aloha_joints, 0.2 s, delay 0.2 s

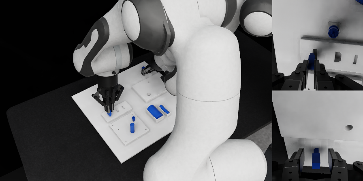R joints 42 39 -15 -127 13 200 145, 603 8 35, 59 11 -80, -18 98 1, 34. L joints -19 21 17 -129 3 135 -55, 481 257 58, -23 15 -96, 8 -98 -17, 9. Camera -178 507 884, 60 -34 -73, -51 -86 -2
[-0.337, 0.359, 0.299, -2.253, 0.045, 2.357, -0.968, 0.10, 0.730, 0.682, -0.253, -2.222, 0.219, 3.498, 2.530, 0.40]

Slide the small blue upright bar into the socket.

[-0.339, 0.384, 0.296, -2.238, 0.045, 2.354, -0.974, 0.00, 0.730, 0.682, -0.253, -2.222, 0.219, 3.498, 2.530, 0.40]
